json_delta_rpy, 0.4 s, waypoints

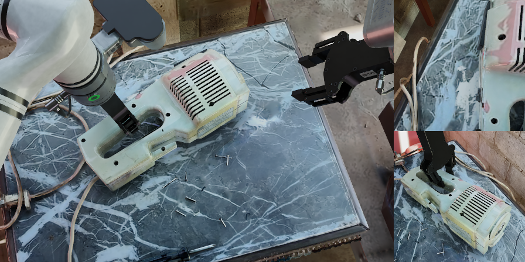R 403 -204 152, 31 53 -79, 87 -49 1, 45. L 454 40 59, 10 -14 -99, -91 -42 -3, 33. Camera 119 21 790, 36 -10 -93, -26 -96 0

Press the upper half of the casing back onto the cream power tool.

{"right": {"position": {"x": -0.2, "y": 0.2, "z": 0.0}, "grip": 0.74}, "left": {"position": {"x": 19.2, "y": 7.3, "z": 1.9}, "rotation": {"roll": -1.0, "pitch": -1.6, "yaw": 2.9}, "grip": 0.24}}
